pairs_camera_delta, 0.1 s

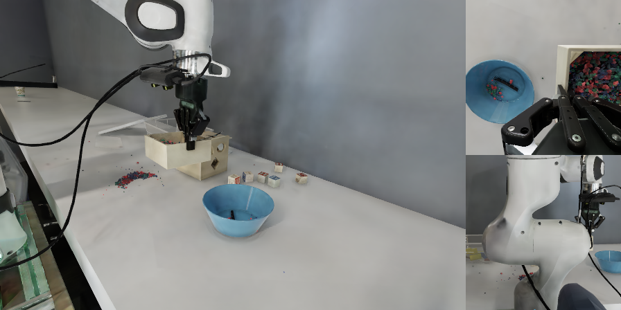R -110 -26 602, -8 95 32, -65 -29 70, 6. Camera 359, 6 -94 -33

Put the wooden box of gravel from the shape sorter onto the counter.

position x=-9 y=+67 z=+20 rotation rx=+0.5 ry=-2.6 rz=-1.7 grip=-6
